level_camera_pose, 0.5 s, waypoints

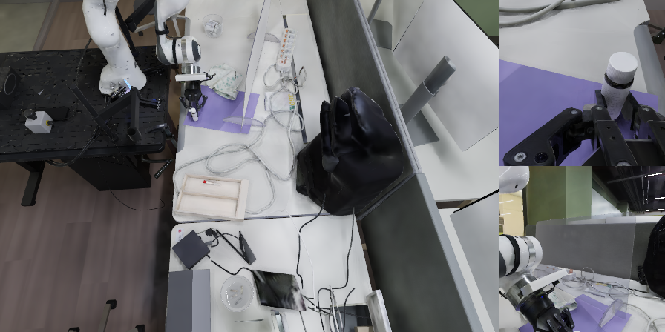R -258 1114 836, 6 57 -82, -100 0 -7, 23. Camera 1150, 0 89 45, 100 0 0
R435778459506557418400500493023

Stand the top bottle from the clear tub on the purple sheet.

R435781460506557418400500493000
